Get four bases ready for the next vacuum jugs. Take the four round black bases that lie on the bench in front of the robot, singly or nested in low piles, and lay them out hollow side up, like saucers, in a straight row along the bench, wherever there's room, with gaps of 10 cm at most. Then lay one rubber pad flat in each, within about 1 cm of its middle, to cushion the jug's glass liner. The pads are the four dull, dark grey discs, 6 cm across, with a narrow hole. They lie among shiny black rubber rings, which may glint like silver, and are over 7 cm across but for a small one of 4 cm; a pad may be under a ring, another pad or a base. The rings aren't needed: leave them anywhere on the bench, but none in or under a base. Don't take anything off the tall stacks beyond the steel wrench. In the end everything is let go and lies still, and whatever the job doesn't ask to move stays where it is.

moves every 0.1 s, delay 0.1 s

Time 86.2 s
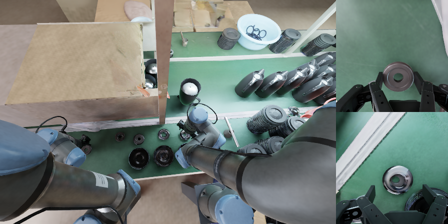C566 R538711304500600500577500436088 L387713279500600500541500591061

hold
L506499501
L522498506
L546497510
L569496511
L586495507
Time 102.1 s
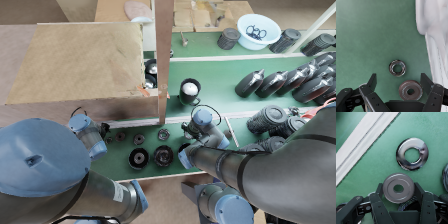C566 R552711298500600500577500436062 L415712294500600500517500599083

R587491428
R557496443
R525499472
R506500493
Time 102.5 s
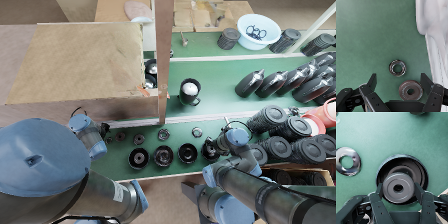C566 R577709278500600500577500436062 L415712294500600500517500599083

hold
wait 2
L504500501500498500500
L514500504500494500500
L527500508500488500500
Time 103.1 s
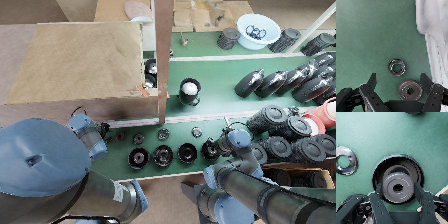C566 R577708278500600500577501436062 L416712295500600500514500599083

L536501510500485500500
L539501510500484500500
L535501508500486500500
L525501505500490500500
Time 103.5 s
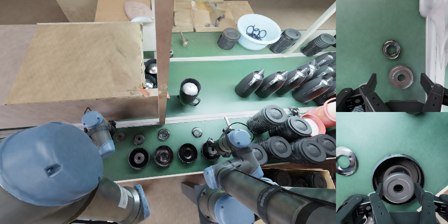C566 R577709278500600500577500436062 L430713299500600500495500600083

L512501502500495500500
L503500500
hold
hold
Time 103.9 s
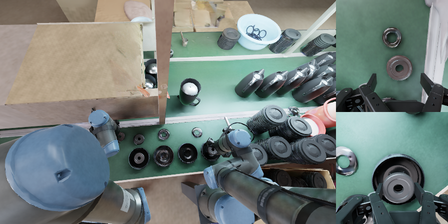C566 R577709278500600500577500436062 L433713300500600500491500600083

hold
L499503501
L498507502
L497512503
L496513503
R500503499 L497514502
R500507499 L498513501
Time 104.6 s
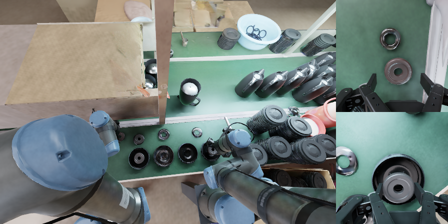C566 R577709278500600500577500436062 L432717300500600500491500600083

R500510499 L499512501
R500512499 L499511501
R500512499 L500507501
R500512499 L500503500
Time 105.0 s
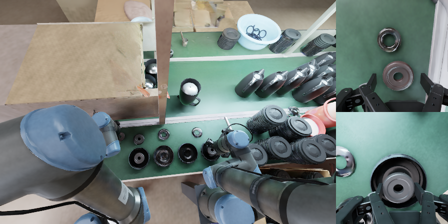C566 R577713278500600500577500436062 L431721301500600500491500600083

R500510499 L500500500500500500460
R500509499 L500500500500500500460
R500505499500500500521 L500500500500500500460
R500502500500500500521 L500500500500500500460
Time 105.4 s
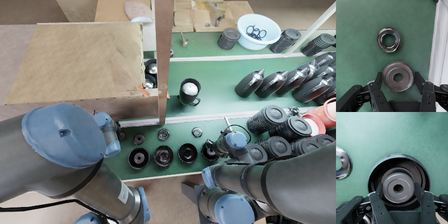C566 R577716278500600500577500436062 L431721301500600500491500600061

R500500500500500500521 L500500500500500500460
R500500500500500500513 L500500500500500500460
R500497500 L500496500500500500460
R500493500 L500493500
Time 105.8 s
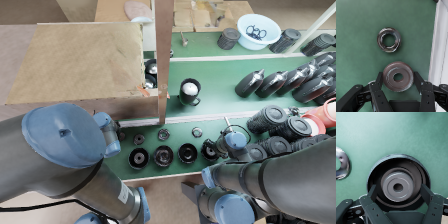C566 R577716278500600500577500436082 L431721301500600499491501600061

R500488500 L500488500
R500487501 L500487500
R500486501 L500485500
R500486501 L500486500
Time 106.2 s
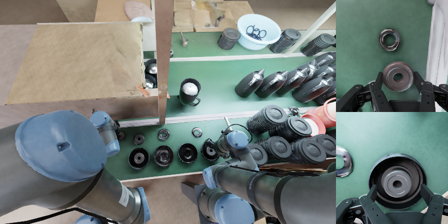C566 R577712278500600500577500436082 L431717300500600499490501600061

R500487501500500500505 L499487501
R500489501500500500505 L499489501
R500494500500500500505 L499494501
R500497500 L500497501
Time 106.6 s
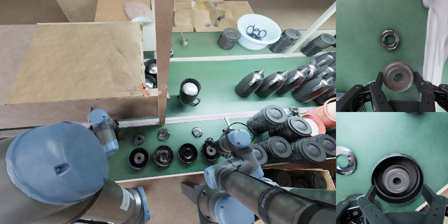C566 R577708278500600500577500436087 L431713300500600499491501600061

L500500501
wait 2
L506500500
L524499499500502500490
L549497495500505500490
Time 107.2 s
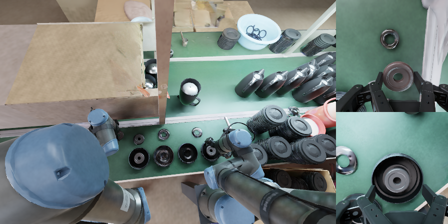C566 R577708278500600500577500436087 L434713301500600500491500600061

L572496489500507500490
L588495479500508500490
L596495469500509500490
L597494458500510500490
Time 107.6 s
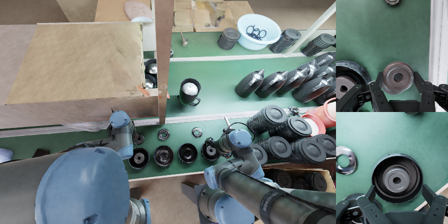C566 R577708278500600500577500436087 L464711296500600500501500600061

L591495450500510500490
L580495445500509500490
L566496446500508500490
L548496455500507500490
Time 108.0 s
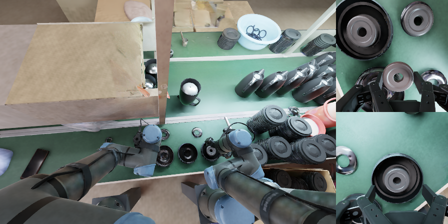C566 R577708278500600500577500436087 L495709278500600500513500599061

L529498470500504500490
L512499486
L502500496
hold
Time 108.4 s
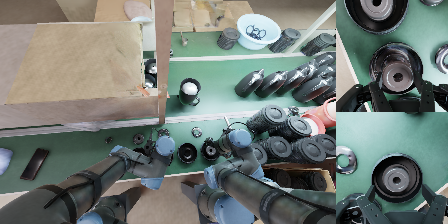C566 R577708278500600500577500436087 L502709271499600500516500599061

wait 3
R502496500
R504493500
R506488501 L501503500
R507487502 L501506500
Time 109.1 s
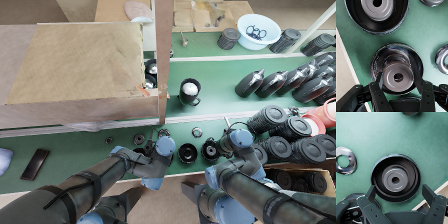C566 R579705277500600500577500436087 L502709271500600500516500599061

R507485502 L501511499
R508486502 L501512498
R507486502 L501513498
R508486502 L500513499
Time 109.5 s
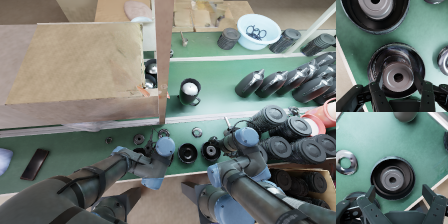C566 R582701278500600500577500436087 L503713271500600500516500599061

R507486501 L500512499
R508485501 L500510499
R508486501 L500506499500500500520
R508485502 L500503499500500500520
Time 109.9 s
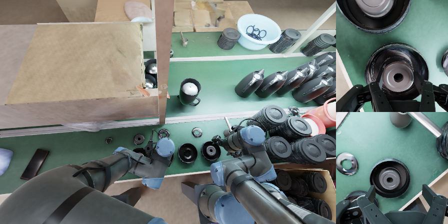C566 R584695278500600500577500436087 L503716271500600500516500599061

R507486502 L500501499500500500520
R507487502 L500501499499500500513
R505491501
R505492501 L500498499
